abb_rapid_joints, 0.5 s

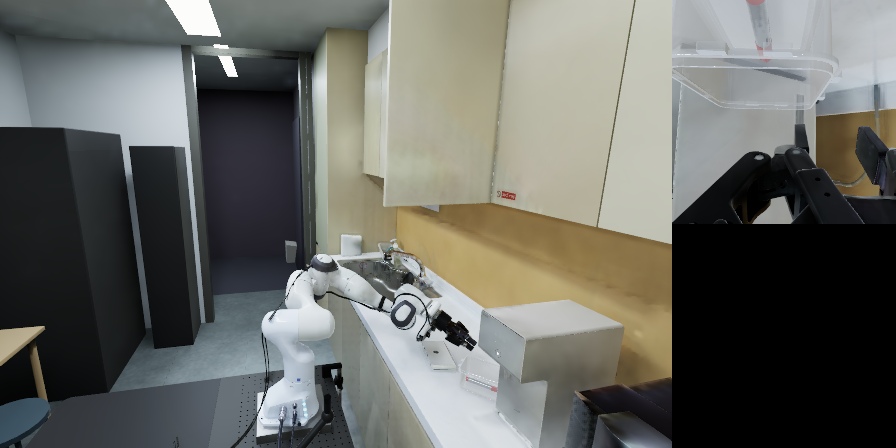R joints -98 -75 104 -127 55 172 33, 661 -56 126, 59 -66 -46, 74 67 0, 39. Camera -98 -1107 863, 20 96 -21, 98 -21 0
MoveAbsJ [-97.6,-75.0,104.3,-127.5,55.0,172.0,33.4], vmax, fine, tool0;
g_MoveTo 39.3;

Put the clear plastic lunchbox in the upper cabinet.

MoveAbsJ [-107.1,-74.8,110.1,-121.3,55.7,176.5,32.5], vmax, fine, tool0;
g_MoveTo 39.5;
